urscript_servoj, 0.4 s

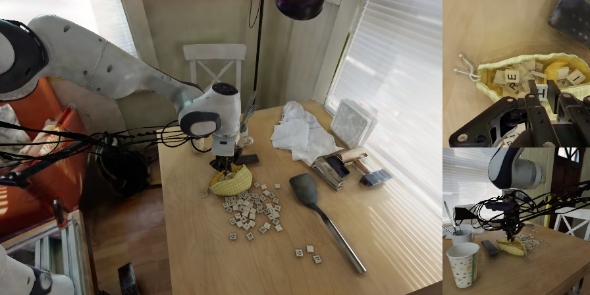R joints 51 43 -45 -108 40 133 68, 621 102 71, 0 0 -100, 99 12 0, 17. Camera 356 -335 705, 35 62 -71, 86 -51 -3
servoj([0.8855, 0.7477, -0.7813, -1.8786, 0.7055, 2.3254, 1.1910])
rq_move(205)

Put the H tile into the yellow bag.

servoj([0.8608, 0.7797, -0.7277, -1.9072, 0.7417, 2.3913, 1.1907])
rq_move(255)
